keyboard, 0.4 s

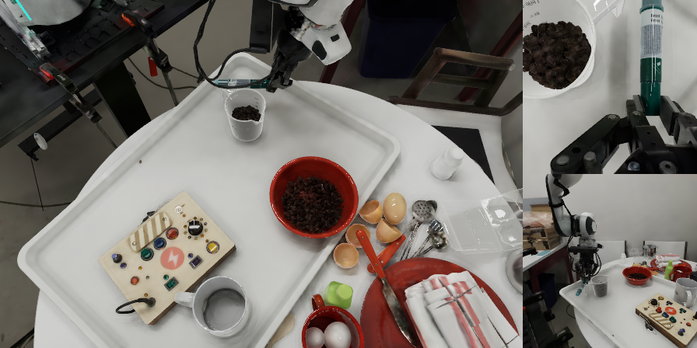R 19 605 538, -35 93 4, 5 -3 100, 19. Camera 659, -1 89 46, 100 1 0

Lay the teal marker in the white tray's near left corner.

> f12 x19
